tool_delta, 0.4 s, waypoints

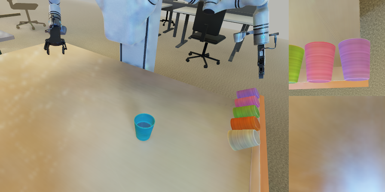R -417 341 819, 20 62 -76, 97 -1 25, 64. L 574 331 706, 27 91 -33, 59 11 80, 63. Camera 513, 4 58 81, 100 -8 0

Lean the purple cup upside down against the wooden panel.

done
